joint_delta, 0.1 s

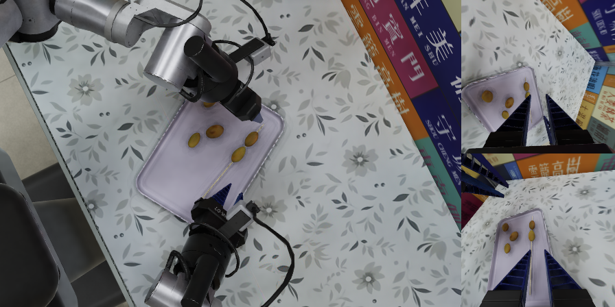R joints 1 -29 21 -125 -29 54 -77, 357 -92 87, 61 47 -64, 39 -88 -27, 29. L joints -52 40 -40 -95 60 67 17, 459 27 145, 33 -44 -83, 29 -80 53, 33. Camera 352 -67 1307, 3 4 -100, 89 -45 1

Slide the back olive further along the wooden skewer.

R495494492497493505501501 L500500500500500500500501
